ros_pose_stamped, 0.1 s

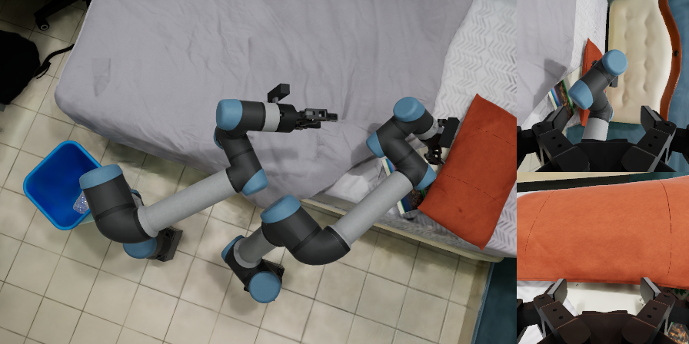R 646 -671 579, -5 -76 -65, -100 8 -3, 85. L 532 -241 814, 34 -87 -35, 6 -35 94, 85. Camera 194 -158 1804, 14 5 -99, 32 -95 0
right_pose: {position: {x: 0.6463, y: -0.6709, z: 0.5786}, orientation: {x: 0.611, y: -0.673, z: 0.291, w: 0.298}}
right_gripper: {position: 0.0848}
left_pose: {position: {x: 0.5316, y: -0.2405, z: 0.8136}, orientation: {x: 0.811, y: 0.124, z: 0.123, w: 0.558}}
left_gripper: {position: 0.0848}

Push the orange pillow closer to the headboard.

right_pose: {position: {x: 0.6524, y: -0.6629, z: 0.5615}, orientation: {x: 0.602, y: -0.667, z: 0.294, w: 0.327}}
right_gripper: {position: 0.0850}
left_gripper: {position: 0.0850}
